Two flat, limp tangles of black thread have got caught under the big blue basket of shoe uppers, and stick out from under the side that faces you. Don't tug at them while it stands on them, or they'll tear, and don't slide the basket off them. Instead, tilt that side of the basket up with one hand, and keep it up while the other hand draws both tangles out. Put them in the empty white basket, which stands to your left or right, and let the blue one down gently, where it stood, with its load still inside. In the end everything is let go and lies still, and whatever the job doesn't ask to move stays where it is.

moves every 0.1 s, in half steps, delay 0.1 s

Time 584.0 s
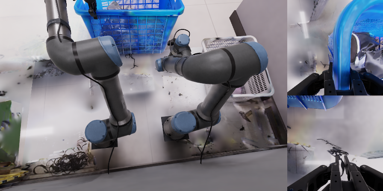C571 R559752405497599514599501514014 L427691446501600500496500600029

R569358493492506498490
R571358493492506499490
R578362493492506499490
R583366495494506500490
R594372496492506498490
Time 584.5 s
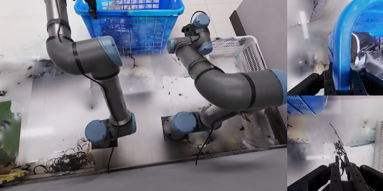C571 R575721403499600507600501509014 L427691446501600500496500600029

R599378498492506499490
R613390500492506499490
R621400503492506499490
R632420506494504498490
R638430508
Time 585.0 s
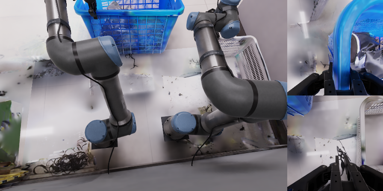C571 R600696403500600501600500504014 L427691446501600500496500600029

R648452511
R651464514
R653484519
R655490520
R653508519
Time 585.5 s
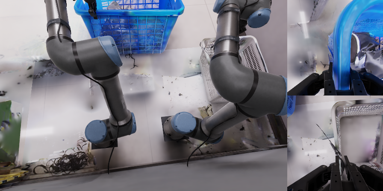C571 R633687406500600500600500504014 L427691446501600500496500600029

R653516519
R643546520
R634564520
R608600518
R589618516
